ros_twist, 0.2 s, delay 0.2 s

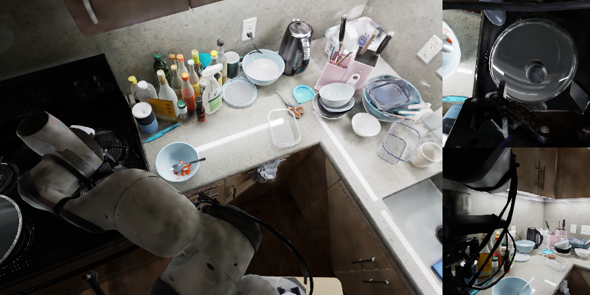R 424 512 409, -1 0 -100, -57 82 0, 85. Camera 127 100 1211, 46 0 -89, 0 -100 0

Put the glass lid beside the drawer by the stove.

twist: {linear: {x: 0.003, y: 0.018, z: -0.046}, angular: {x: 0.00, y: 0.00, z: 0.00}}
gripper: {position: 0.061}
